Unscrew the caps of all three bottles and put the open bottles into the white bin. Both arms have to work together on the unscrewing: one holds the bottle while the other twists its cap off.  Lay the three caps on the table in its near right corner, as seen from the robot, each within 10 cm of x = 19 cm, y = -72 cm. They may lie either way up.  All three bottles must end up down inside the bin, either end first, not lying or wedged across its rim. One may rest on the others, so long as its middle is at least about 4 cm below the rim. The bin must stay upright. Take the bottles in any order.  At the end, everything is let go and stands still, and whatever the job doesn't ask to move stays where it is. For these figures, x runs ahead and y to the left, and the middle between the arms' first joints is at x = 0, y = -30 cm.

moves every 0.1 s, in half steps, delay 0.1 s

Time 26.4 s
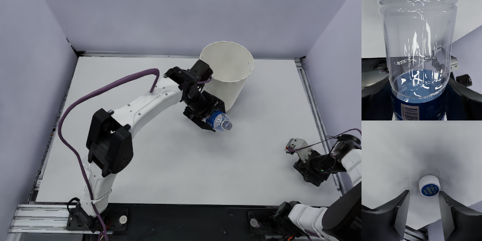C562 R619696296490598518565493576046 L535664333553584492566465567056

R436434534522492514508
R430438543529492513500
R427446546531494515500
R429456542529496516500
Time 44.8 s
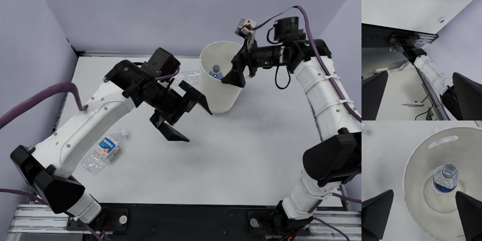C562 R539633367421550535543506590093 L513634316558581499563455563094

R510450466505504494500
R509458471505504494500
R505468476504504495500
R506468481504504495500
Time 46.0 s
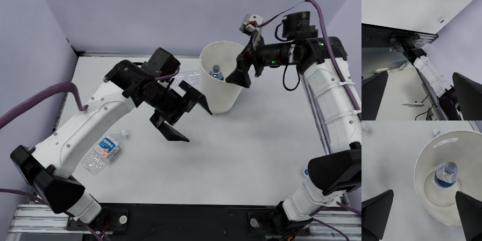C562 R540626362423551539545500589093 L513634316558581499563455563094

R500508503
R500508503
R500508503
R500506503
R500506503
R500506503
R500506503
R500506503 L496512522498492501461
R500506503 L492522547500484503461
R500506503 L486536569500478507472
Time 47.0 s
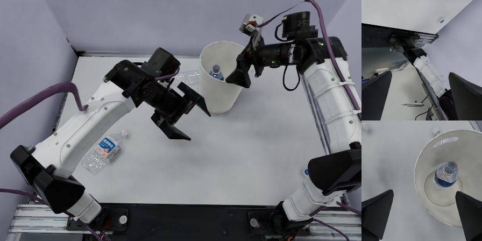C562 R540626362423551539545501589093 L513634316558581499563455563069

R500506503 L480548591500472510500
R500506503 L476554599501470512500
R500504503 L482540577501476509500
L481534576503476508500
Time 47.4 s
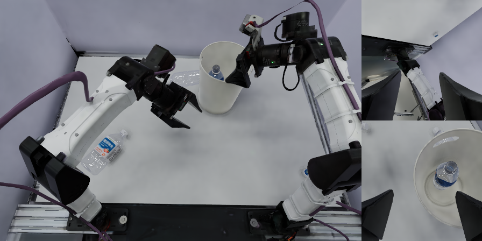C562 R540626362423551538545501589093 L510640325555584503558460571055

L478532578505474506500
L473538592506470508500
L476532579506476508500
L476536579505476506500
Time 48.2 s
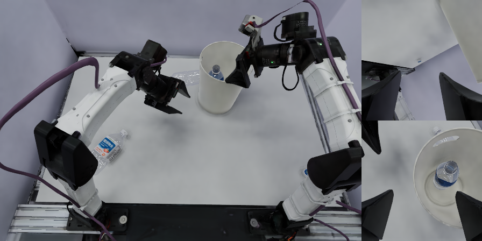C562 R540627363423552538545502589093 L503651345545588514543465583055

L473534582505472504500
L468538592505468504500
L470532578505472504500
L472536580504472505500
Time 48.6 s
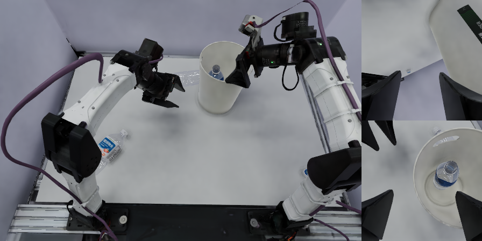C562 R540627363423552538545502589093 L499657355541589519533466588055

L470534581505470504500
L467536593505466504500
L468534578505472504500
L468534578505472504500
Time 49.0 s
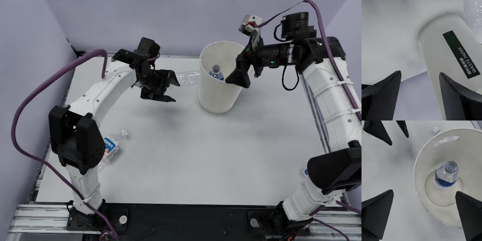C562 R540627363423552538545501589093 L495662365537590523522467592055

L467534581507470503500
L465536592508466501500
L468532578508472501500
L463536579508472501500
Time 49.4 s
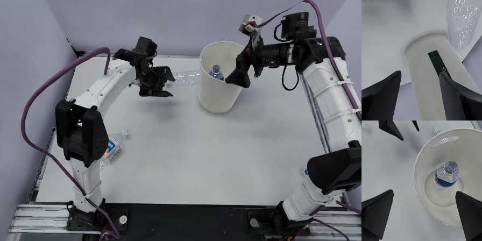C562 R540627363423551538545501589093 L491667374533590528511467594055

L465532575510472503500
L465528577511472502500
L466528572511474502500
L471522558508478501500
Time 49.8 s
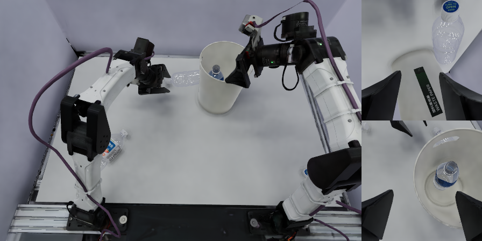C562 R540627363423551538545502589093 L488672382529590532502466594055

L473516552508482501500
L477512546508484501500
L476512542508486501500
L475514538507486503500
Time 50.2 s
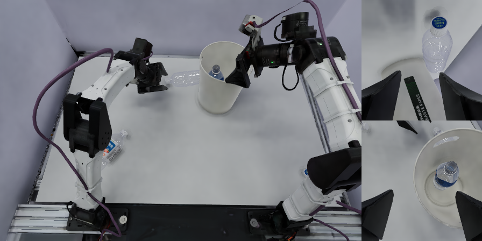C562 R540627363423551538545502589093 L485675388526590536494464593055

L476514535507488503500
L477514534507488503500
L477512534507488503500
L479512532505490504500
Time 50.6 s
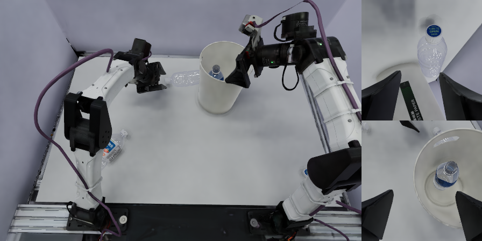C562 R540627363423551538545502589093 L483677390525589537491464593055

L483510527505490504500
L485506523504492502500
L486506518504494502500
L487504517504494502500
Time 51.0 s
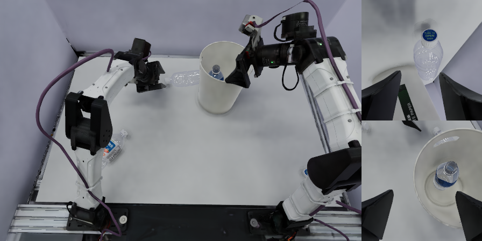C562 R540627363423551538545502589093 L482678392524589538489463592055

L486504515504496502500
L488504514504496502500
L493504510
L497502507
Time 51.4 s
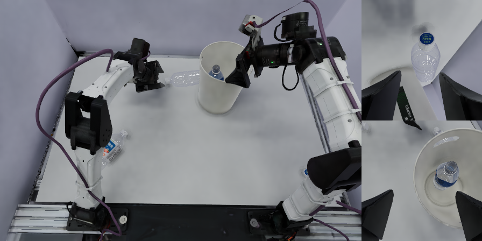C562 R540627363423551538545502589093 L481678393523589540488462592055

hold
hold
hold
hold
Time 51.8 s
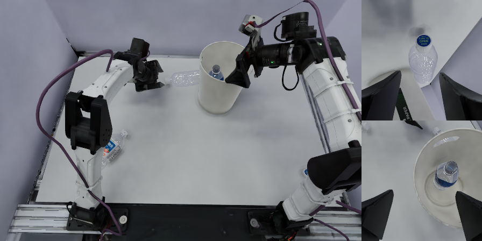C562 R540627363423551538545502589093 L480678394522589541487461591055

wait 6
L519520513
L536538529500498500500
L538542532
L541556532
L542556531
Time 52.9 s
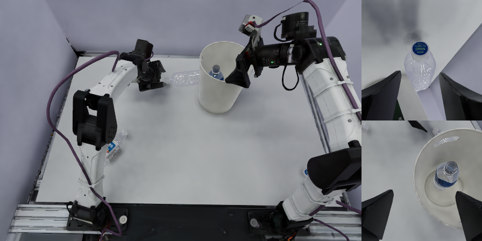C562 R540627363423551538545502589093 L483684398521589540486462591055

L538550542
L530546538
L521542529
L513522515
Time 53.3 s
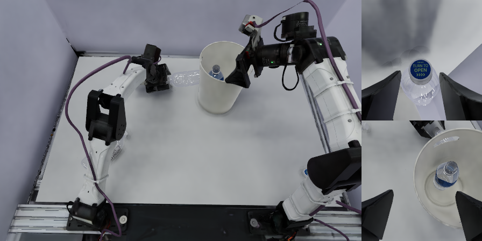C562 R540627363423551538545502589093 L488694403521589540486462592055

L510502510
L507490507
L508490504
L508492504
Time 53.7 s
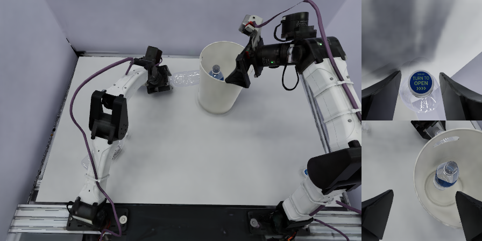C562 R540627363423551538545502589093 L489696405521589540486462591055

L507494503
L506494501500500500460
L506496501500500500460
L503500498500500500460
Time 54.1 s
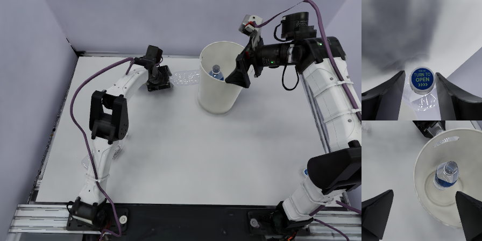C562 R540627363423551538545502589093 L490695405521588542486461591036

L499506496497500500473
L498508494497500500473
L498508494497500500473
L498508494
L498508494
L494488485
L490468475
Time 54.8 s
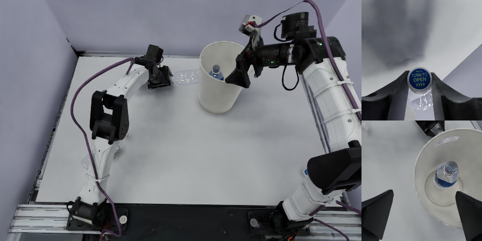C562 R540627363423551538545502589093 L490695406521588542486460591028

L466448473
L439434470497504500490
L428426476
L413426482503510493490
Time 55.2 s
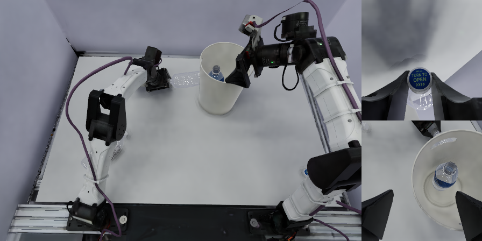C562 R540627363423551538545502589093 L487695402521590539485464592028

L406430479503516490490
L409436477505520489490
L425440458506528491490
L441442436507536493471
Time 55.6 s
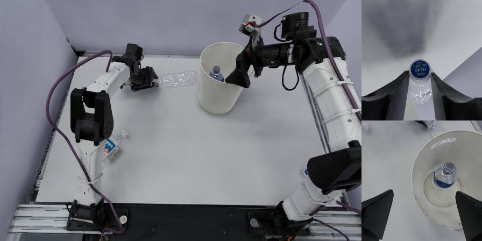C562 R540627363423551538545502589093 L473691400523590536485466593030

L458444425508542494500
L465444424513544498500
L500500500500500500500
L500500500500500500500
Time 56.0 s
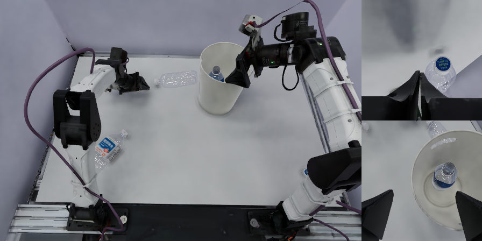C562 R540627363423551538545502589093 L463690389529591530498469595000

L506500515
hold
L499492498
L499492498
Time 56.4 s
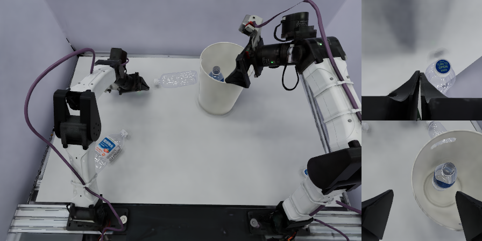C562 R540627363423551538545502589093 L463691390529591530497470595000

L502490499504508502540
L504490499507516503540
L510486500514530505540
L514484499519542509540
L518480504523550511540
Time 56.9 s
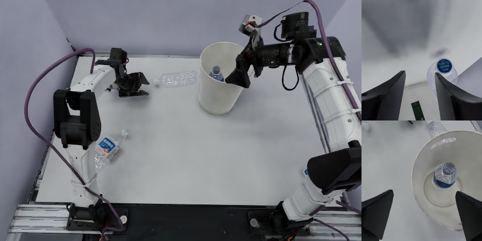C562 R540627363423551538545502589093 L463691389529591530502468595049

L521476509528556512537
L524474512530558510515
L524480510528560512509
L523484511528560512500
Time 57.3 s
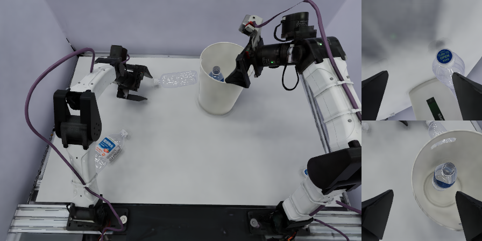C562 R540627363423551538545502589093 L465689390531589533525459588092

L521486512529560513500
L521486509529560513500
L521484509529560513500
L523484511529560513500
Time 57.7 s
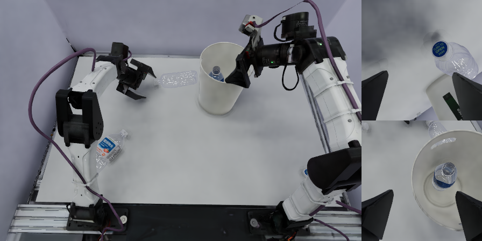C562 R540627363423551538545502589093 L466688391533588535545453576093

L523484511528562512500
L523486508528562512500
L521486505528562512500
L521488502528560512500
